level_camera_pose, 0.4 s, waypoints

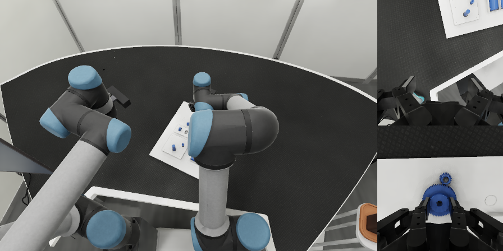R 47 1006 666, 0 100 0, 88 0 -47, 31. L -286 724 417, 0 100 0, 74 0 -68, 85. Camera 1051, -1 86 52, 100 2 0
R512751416500600500588500453031 L429681354500600500574500432085

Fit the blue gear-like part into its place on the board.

R512752416500600500588500453000
